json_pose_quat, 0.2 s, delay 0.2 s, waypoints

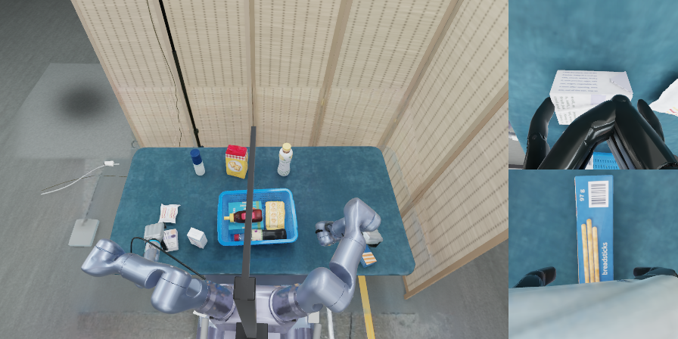R 307 -467 77, 24 9 -97, 33 -94 0, 86, tips -17 77 134, -25 149 142, -29 79 91, -40 82 72, -55 80 61. L 296 413 43, 10 -36 -93, 97 26 0, 94, tips 20 73 136, 32 154 138, 32 78 86, 43 81 68, 57 78 58. Camera -175 -21 1325, 56 3 -83, 3 -100 -1
{"right": {"position": [0.307, -0.467, 0.077], "rotation": [0.022, -0.978, -0.168, -0.125], "gripper": 0.086, "thumb": [-0.017, 0.077, 0.134], "index": [-0.025, 0.149, 0.142], "middle": [-0.029, 0.079, 0.091], "ring": [-0.040, 0.082, 0.072], "little": [-0.055, 0.080, 0.061]}, "left": {"position": [0.296, 0.413, 0.043], "rotation": [0.152, 0.597, 0.779, -0.116], "gripper": 0.094, "thumb": [0.020, 0.073, 0.136], "index": [0.032, 0.154, 0.138], "middle": [0.032, 0.078, 0.086], "ring": [0.043, 0.081, 0.068], "little": [0.057, 0.078, 0.058]}}

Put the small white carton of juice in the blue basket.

{"right": {"position": [0.308, -0.466, 0.077], "gripper": 0.084, "thumb": [-0.017, 0.078, 0.134]}, "left": {"position": [0.294, 0.413, 0.026], "rotation": [0.149, 0.599, 0.779, -0.112], "gripper": 0.097, "thumb": [0.020, 0.074, 0.136], "index": [0.032, 0.153, 0.138]}}
